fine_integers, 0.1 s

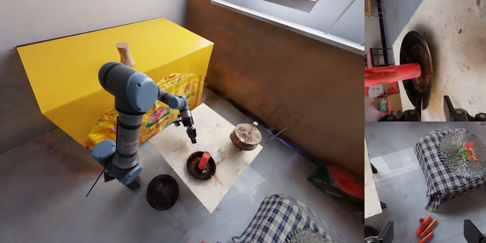R 370 -358 421, 46 2 -89, 1 -100 -2, 88. L 505 253 68, -1 -85 -53, 1 53 -85, 30. Camera 220 -105 858, 28 55 -79, 92 -38 6
36977,-35849,42131,-30319,-37,-7417,8757,50530,25343,6770,-199,-27383,15253,3002

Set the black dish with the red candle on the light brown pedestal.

36979,-35849,42134,-30319,-38,-7417,8760,49968,24428,6261,-200,-27398,15248,2993
